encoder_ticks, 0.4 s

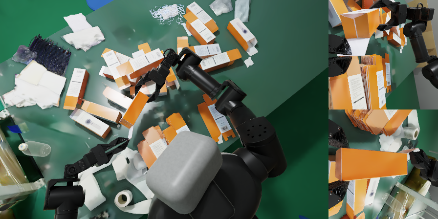R joints -40 -25 28 -59 -4 -31 90, 473 -79 157, -15 84 -52, 85 38 36, 60. L joints -3 60 -20 -116 26 1 -60, 330 93 195, -2 -91 -42, -98 10 -17, 1. Camera 133 29 1091, 23 -17 -96, -59 -81 0
1592,1765,2364,1377,1999,1701,3075,60,2018,2727,1818,724,2342,2056,1371,1

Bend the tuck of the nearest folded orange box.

1592,1765,2364,1376,1999,1702,3075,46,1891,2670,1749,794,2331,2086,1237,0
